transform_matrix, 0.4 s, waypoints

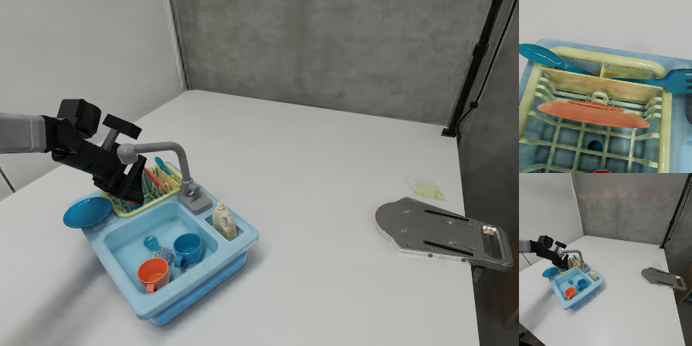R 582 140 113, 62 -15 -77, -23 -97 0, 56. Camera 192 -371 565, 74 35 -58, 40 -92 -4
matrix: 0.746 -0.233 0.625 0.582 -0.176 -0.973 -0.152 0.140 0.643 0.004 -0.766 0.113; gripper: 0.056

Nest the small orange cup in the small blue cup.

matrix: 0.740 -0.235 0.630 0.580 -0.178 -0.972 -0.153 0.143 0.648 0.001 -0.762 0.137; gripper: 0.055
